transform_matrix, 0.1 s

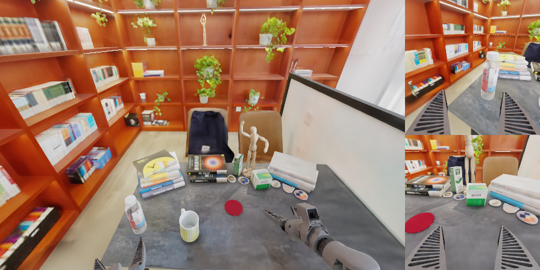R 506 -303 64, 86 12 -50, 14 -99 0, 119. L 312 292 137, 81 47 -34, 50 -86 0, 119. Base. Camera 50 25 716, 86 1 -50, 0 -100 -1
right matrix: 0.498 0.136 0.857 0.506 0.065 -0.991 0.119 -0.303 0.865 -0.004 -0.502 0.064; gripper: 0.119
left matrix: 0.293 0.502 0.814 0.312 0.173 -0.865 0.472 0.292 0.940 0.002 -0.340 0.137; gripper: 0.119
base: 0.000 0.000 0.000

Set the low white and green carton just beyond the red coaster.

right matrix: 0.497 0.136 0.857 0.506 0.065 -0.991 0.119 -0.303 0.865 -0.003 -0.501 0.064
left matrix: 0.293 0.502 0.814 0.312 0.173 -0.865 0.471 0.292 0.940 0.002 -0.340 0.137
base: 0.010 -0.001 0.000
